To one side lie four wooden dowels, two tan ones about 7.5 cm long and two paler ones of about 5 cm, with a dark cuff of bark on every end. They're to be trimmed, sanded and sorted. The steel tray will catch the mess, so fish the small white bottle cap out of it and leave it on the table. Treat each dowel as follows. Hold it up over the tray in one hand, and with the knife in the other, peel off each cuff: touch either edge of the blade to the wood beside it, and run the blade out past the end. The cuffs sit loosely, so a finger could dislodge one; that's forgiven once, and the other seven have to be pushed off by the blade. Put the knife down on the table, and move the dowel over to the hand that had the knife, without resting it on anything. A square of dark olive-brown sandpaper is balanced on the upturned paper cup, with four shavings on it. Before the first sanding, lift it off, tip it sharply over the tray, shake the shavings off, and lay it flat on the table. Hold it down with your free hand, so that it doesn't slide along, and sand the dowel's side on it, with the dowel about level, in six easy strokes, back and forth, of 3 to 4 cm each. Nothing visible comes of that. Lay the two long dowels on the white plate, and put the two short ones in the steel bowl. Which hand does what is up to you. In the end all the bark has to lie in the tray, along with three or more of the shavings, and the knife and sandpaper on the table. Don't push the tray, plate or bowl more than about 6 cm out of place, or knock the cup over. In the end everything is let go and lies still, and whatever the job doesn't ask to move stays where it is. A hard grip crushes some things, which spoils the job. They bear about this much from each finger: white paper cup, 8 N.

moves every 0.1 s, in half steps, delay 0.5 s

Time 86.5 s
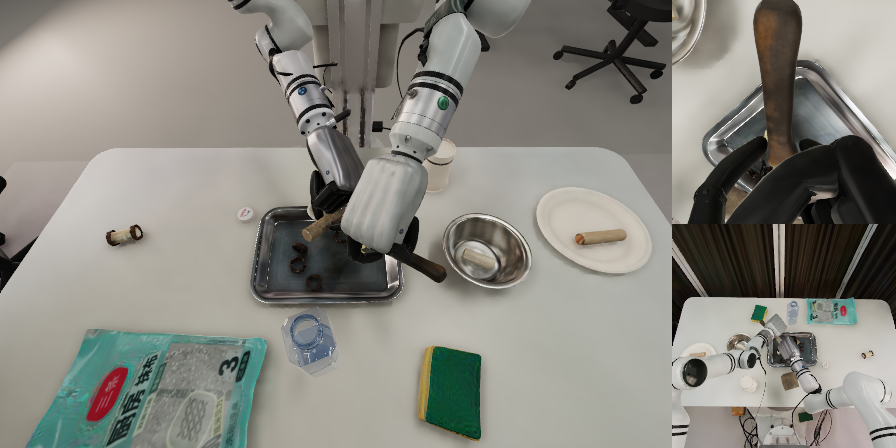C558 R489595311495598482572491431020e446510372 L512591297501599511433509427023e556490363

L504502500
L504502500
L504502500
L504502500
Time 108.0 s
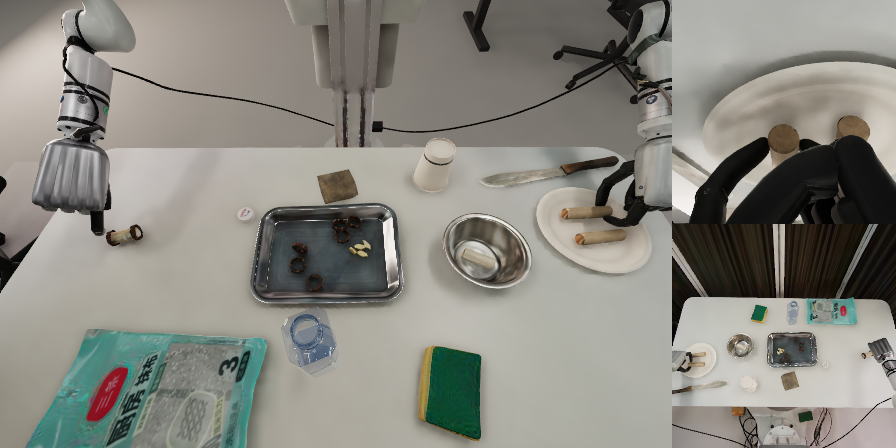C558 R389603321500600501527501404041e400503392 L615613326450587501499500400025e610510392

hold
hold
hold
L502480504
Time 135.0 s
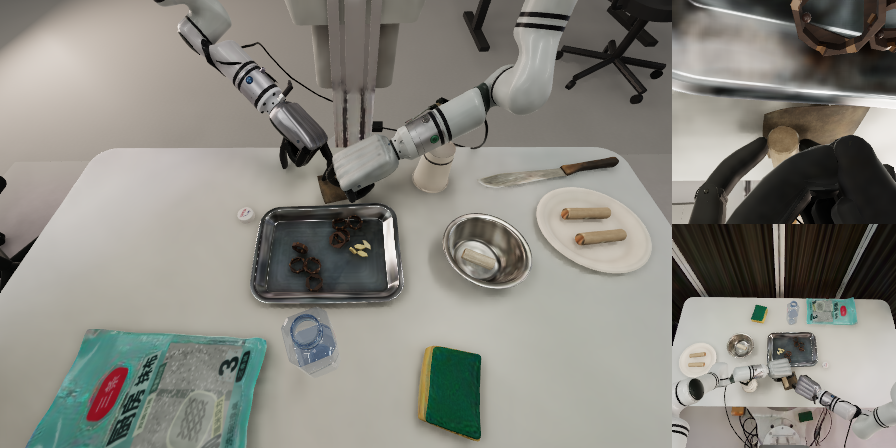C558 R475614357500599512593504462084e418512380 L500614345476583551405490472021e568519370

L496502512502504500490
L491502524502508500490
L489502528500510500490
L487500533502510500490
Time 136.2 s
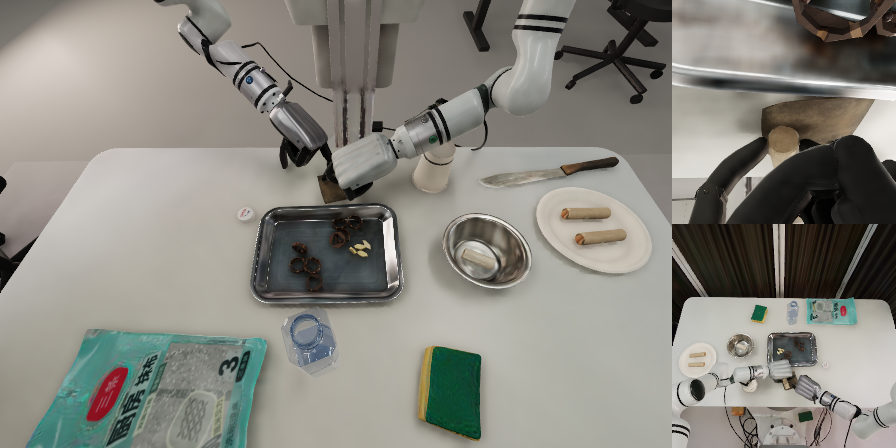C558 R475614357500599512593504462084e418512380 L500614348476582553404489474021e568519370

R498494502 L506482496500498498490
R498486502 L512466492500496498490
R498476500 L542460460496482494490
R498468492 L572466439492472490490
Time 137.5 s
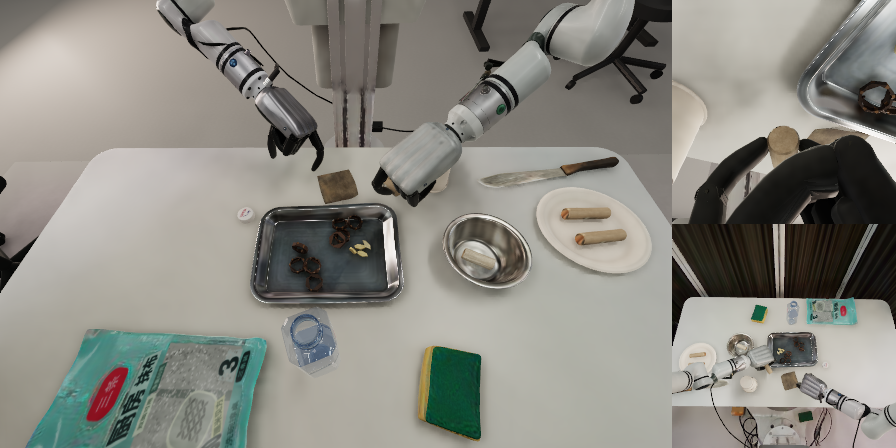C558 R469606357499599514592506462084e414502379 L523602330473589538415497447021e585500369

R481472487 L574522447496470492490
R486474489 L549540468496476492490
R488476490 L529550483496478494490
R490478492 L508546498500482498490
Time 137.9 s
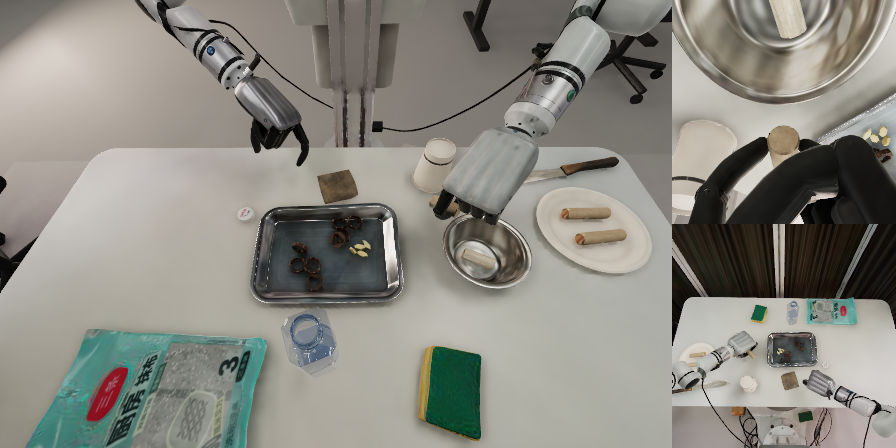C558 R463600355499599514592506462084e411495380 L544597315474594524432500427021e592494371

R492480492 L502538502500488498490
R498484492 L498520502500494500522
R504490494 L498508500500498500522
R506492496 L502502500500500500518
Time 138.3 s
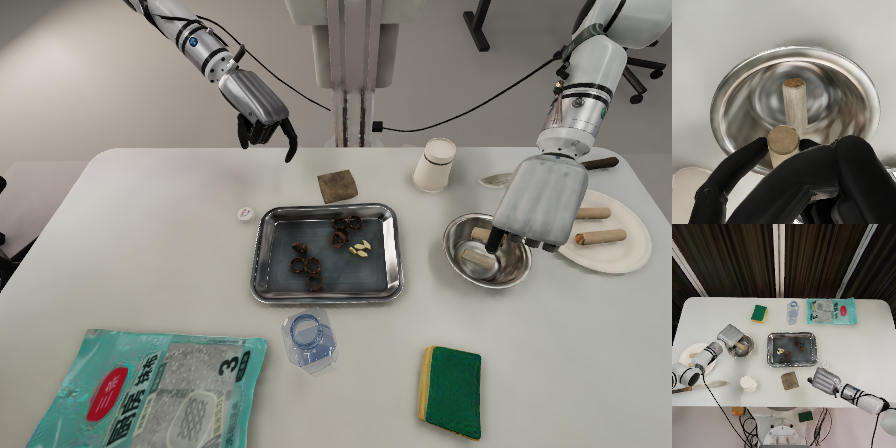C558 R459596353499599514592506462084e410490381 L558601304478596514447500415021e592498372

R506492496 L502500500500500500506
R506492496
R506492496
R504494496
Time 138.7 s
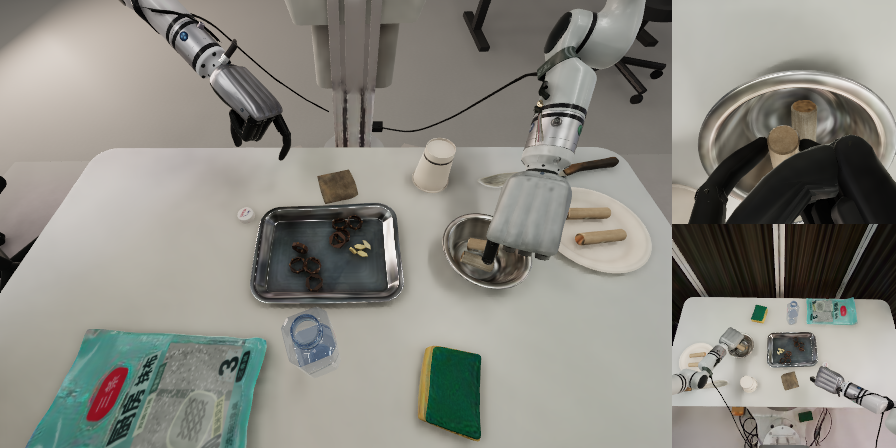C558 R456594353499599513592506462084e409488382 L558607305478597512453500412025e589504372

R502496498
hold
hold
L502476500500500500506
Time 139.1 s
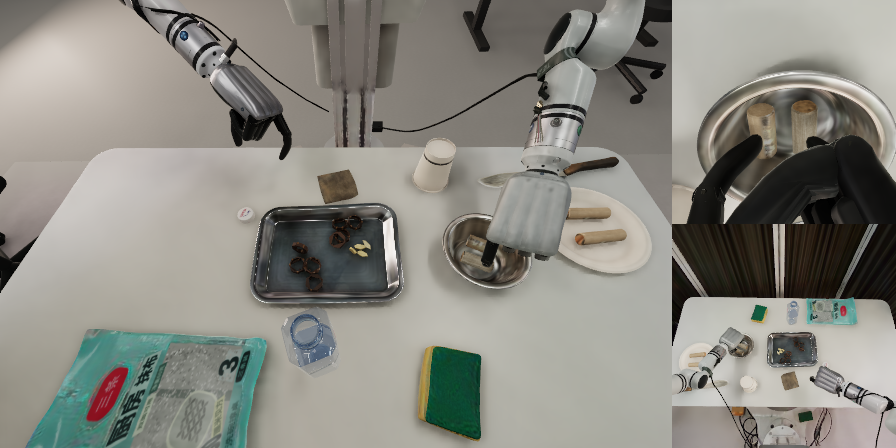C558 R457594353499599513592506462084e409487382 L558608304478597512453500412032e589504372

L500452500500500500506
L500426492498500500515
L500414492498500500514
L502424492498500500518
L502438492498500500514
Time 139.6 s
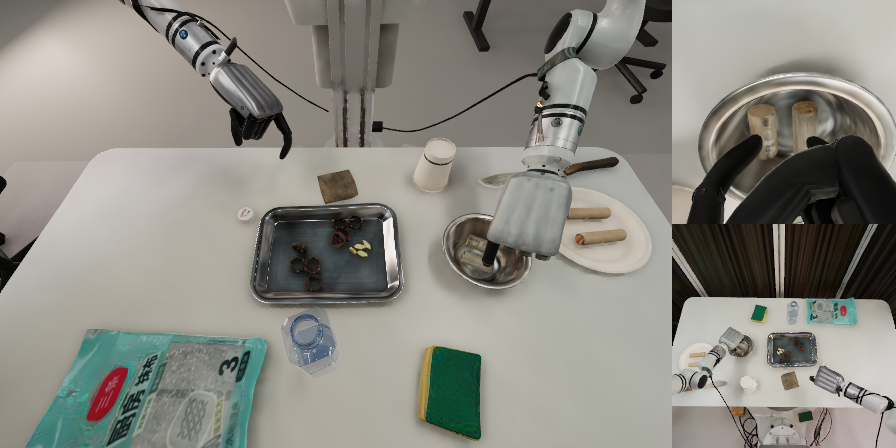C558 R457593352500599512593505462084e409487382 L558607305478597513453501412032e590503372

L502468496498500500509
L500488498498500498505
hold
L496498498
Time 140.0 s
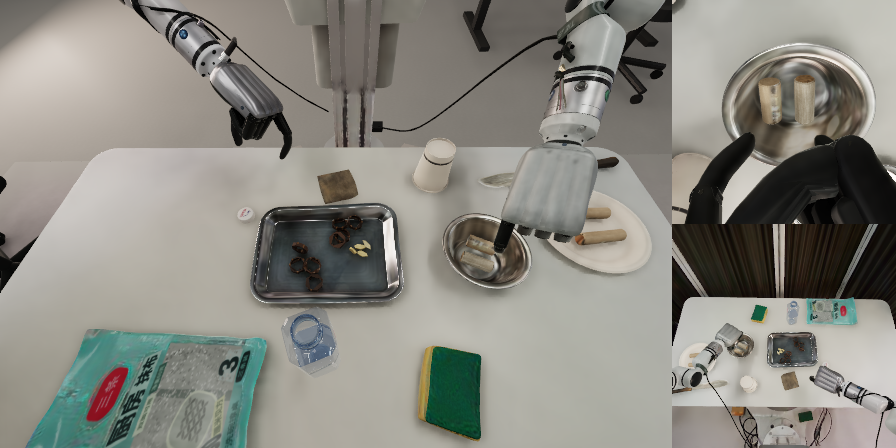C558 R457593352500599512593505462084e409487382 L558594305477597513453501412045e591491371

L498498496
L498498496
hold
hold
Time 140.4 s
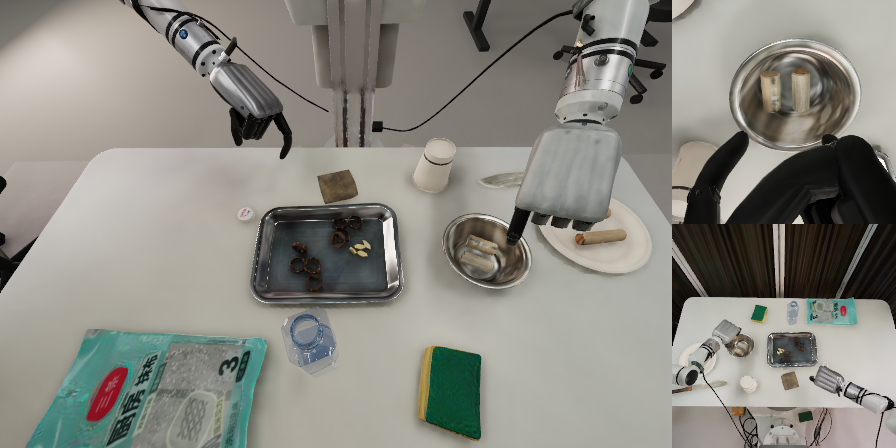C558 R457593352500599512593505462084e409487382 L559589305478597512454500411053e592485371

hold
hold
hold
hold
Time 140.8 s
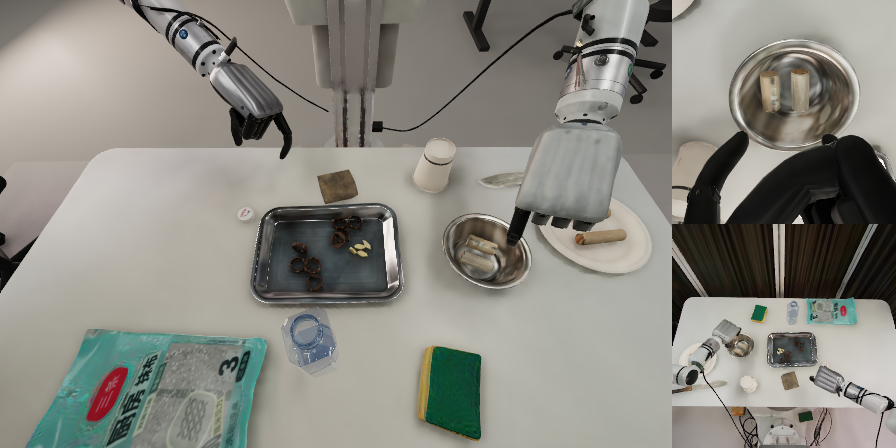C558 R457593352500599512593505462084e409487382 L559588304478597512454500411053e592485371

hold
hold
hold
hold
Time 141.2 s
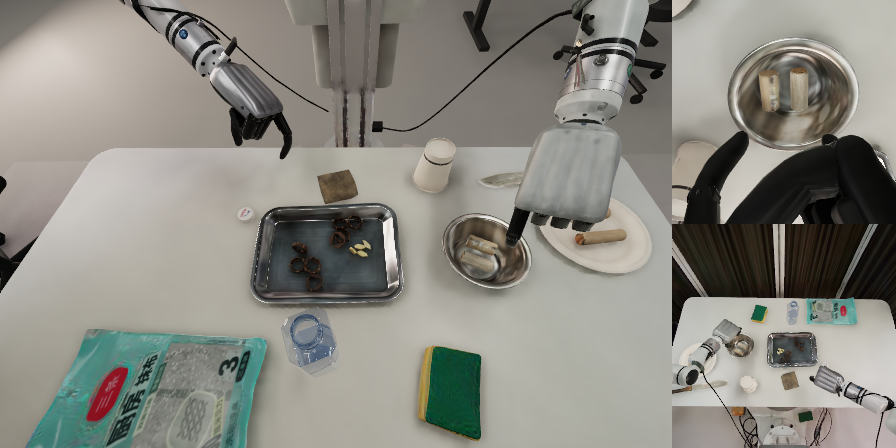C558 R457593352500599512593505462084e409487382 L558588304478597512454500411053e592485371

hold
hold
hold
hold
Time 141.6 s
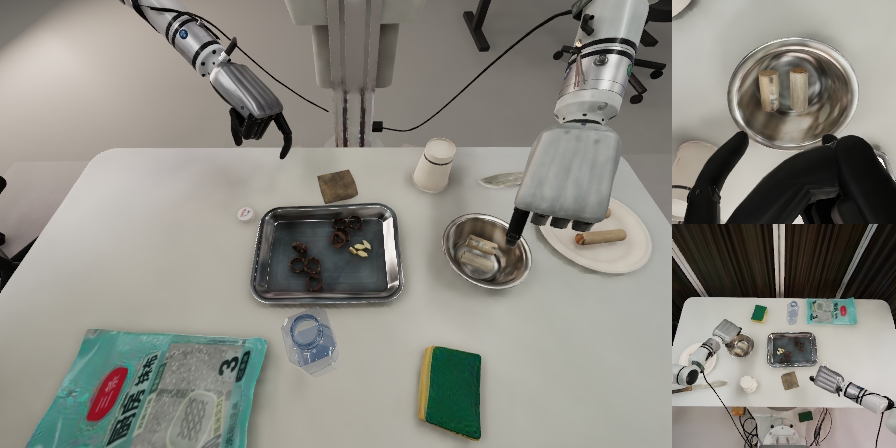C558 R457593352500599512593505462084e409487382 L558588304478597512454500411053e591485371

done
